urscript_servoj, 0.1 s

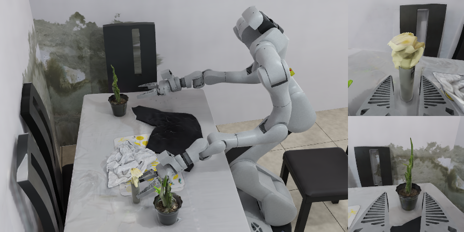R joints -84 -4 11 -123 9 -15 1, 528 -341 157, 96 -10 -25, -10 -99 0, 94. L joints 72 -2 -6 -112 -3 24 9, 564 341 74, 88 24 -41, 26 -97 0, 74. Camera 525 1571 1294, -8 -82 -56, -100 10 0
servoj([-1.4633, -0.0682, 0.1946, -2.1474, 0.1612, -0.2572, 0.0172]) # right
rq_move(55) # right
servoj([1.2510, -0.0428, -0.1086, -1.9601, -0.0602, 0.4226, 0.1550]) # left
rq_move(97) # left

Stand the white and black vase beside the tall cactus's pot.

rq_move(56) # right
servoj([1.2329, -0.0396, -0.1130, -1.9362, -0.0653, 0.4103, 0.1497]) # left
